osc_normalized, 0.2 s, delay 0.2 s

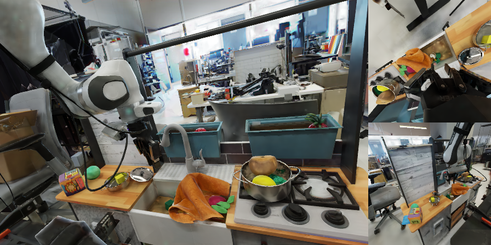R 620 -44 235, 1 -10 -100, 46 88 -8, 41. Camera 188 -407 537, 85 42 -31, 38 -90 -20

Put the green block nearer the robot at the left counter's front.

[0.004, 0.012, -0.114, -0.005, -0.001, 0.009, 0.07]
